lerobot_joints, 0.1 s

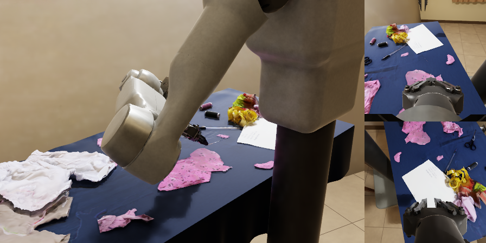R joints 33 -22 -83 117 18 -15 -66, 255 -379 150, 9 37 -93, 97 -25 0, 23. L joints 57 -43 3 -111 1 17 63, 268 35 80, -9 -74 -67, -99 12 0, 0. Camera -498 880 625, 66 -65 -39, -70 -71 0
{"right_j1.pos": 32.9, "right_j2.pos": -22.2, "right_j3.pos": -82.8, "right_j4.pos": 117.0, "right_j5.pos": 18.0, "right_j6.pos": -14.6, "right_j7.pos": -66.4, "right_grip.pos": 25, "left_j1.pos": 56.6, "left_j2.pos": -43.4, "left_j3.pos": 3.4, "left_j4.pos": -111.3, "left_j5.pos": 0.6, "left_j6.pos": 16.9, "left_j7.pos": 63.3, "left_grip.pos": 1}

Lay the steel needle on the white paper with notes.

{"right_j1.pos": 32.9, "right_j2.pos": -22.2, "right_j3.pos": -82.8, "right_j4.pos": 117.0, "right_j5.pos": 18.0, "right_j6.pos": -14.6, "right_j7.pos": -66.4, "right_grip.pos": 25, "left_j1.pos": 55.5, "left_j2.pos": -44.9, "left_j3.pos": 4.6, "left_j4.pos": -111.2, "left_j5.pos": 1.6, "left_j6.pos": 18.1, "left_j7.pos": 63.3, "left_grip.pos": 0}
